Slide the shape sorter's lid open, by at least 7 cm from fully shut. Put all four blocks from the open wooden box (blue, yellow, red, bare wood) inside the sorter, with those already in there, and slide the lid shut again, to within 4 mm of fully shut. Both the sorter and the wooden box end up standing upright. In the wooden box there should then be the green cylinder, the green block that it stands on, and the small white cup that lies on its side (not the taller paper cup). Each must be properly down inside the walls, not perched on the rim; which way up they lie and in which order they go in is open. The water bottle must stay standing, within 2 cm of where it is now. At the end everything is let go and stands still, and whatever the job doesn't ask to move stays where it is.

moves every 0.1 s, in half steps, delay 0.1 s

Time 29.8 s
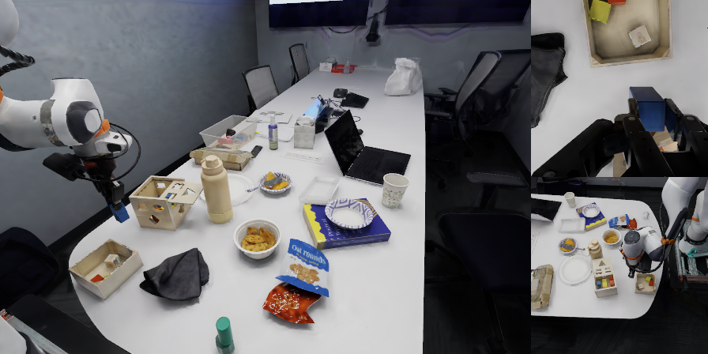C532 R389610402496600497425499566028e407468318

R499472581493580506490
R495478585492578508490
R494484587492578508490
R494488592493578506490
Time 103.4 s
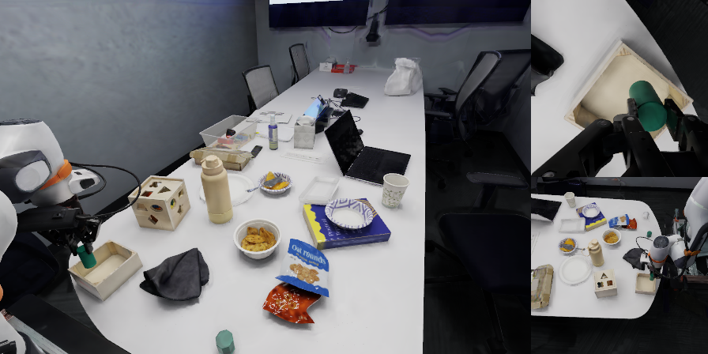C532 R377627368497600498401497485029e390466310

R524516515505498494490
R522510514506498496490
R519508511507498499490
R516508507505498498490
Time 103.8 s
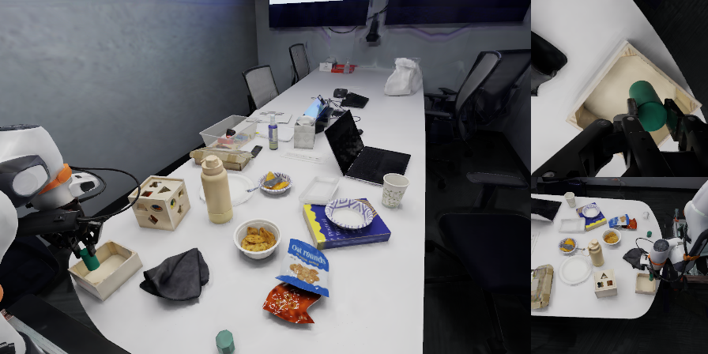C532 R379628369499600498401498485029e385468312

R515508505
R511506500
R506504501
hold
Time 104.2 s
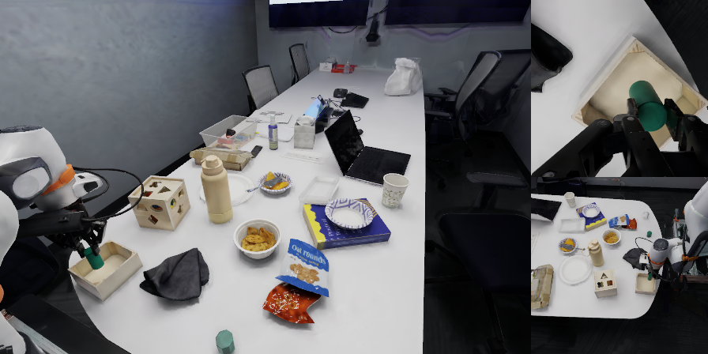C532 R381629370500600500401500484029e384468312

hold
hold
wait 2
R496510498502504501490
R492520499501506503490
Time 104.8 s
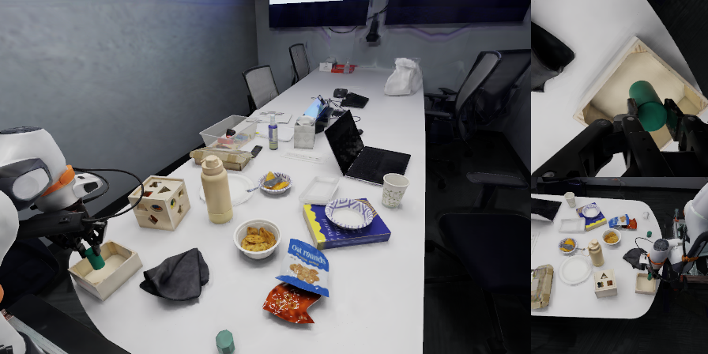C532 R380630370500600500401500484029e383469313

R494542499
R498556504
R502562510
R501552512
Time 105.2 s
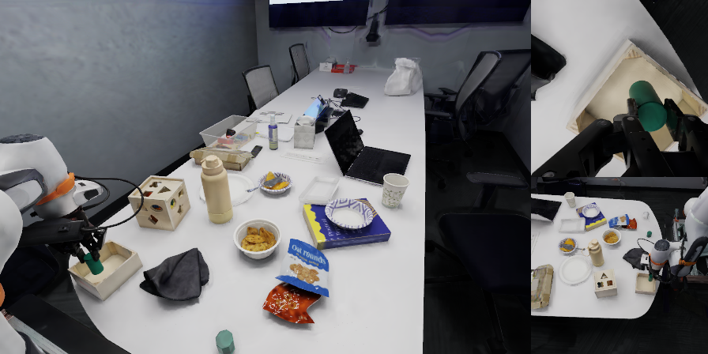C532 R380636368498600501401499487029e380472318

R499548513
R497540512
R495536511
R496532509
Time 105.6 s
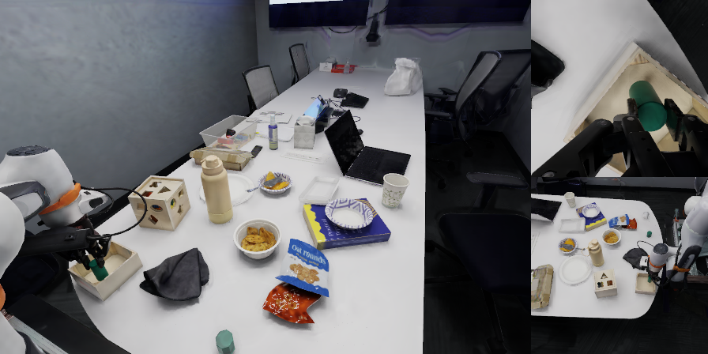C532 R380641369499600500401499486029e377476324

R496528509
R496522509
R494520508
R494520508
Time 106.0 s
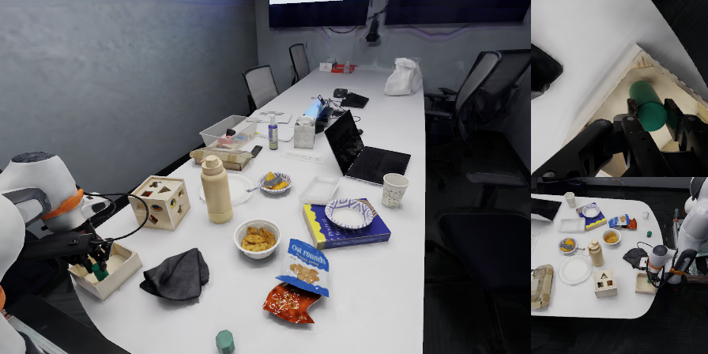C532 R381644368500600500401500486029e376479328

R495520506
R495516506
R496512509
R493508510
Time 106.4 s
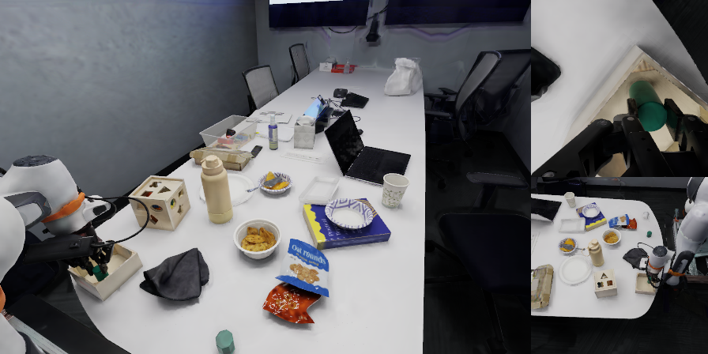C532 R381646368500600500401500486029e376480330

R493506510
R494504508
R494504508
R495504506
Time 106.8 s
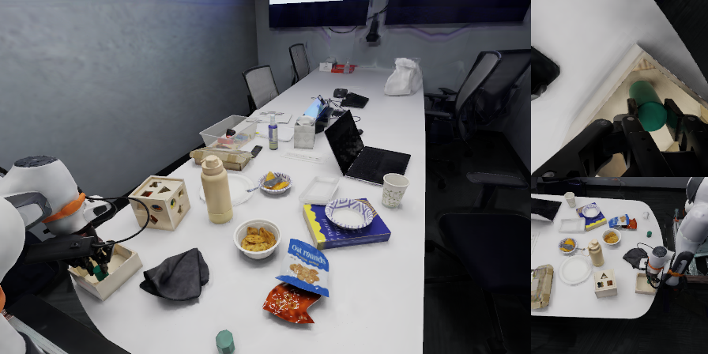C532 R380646369499600500401499486029e376480331

R496504505
hold
hold
hold
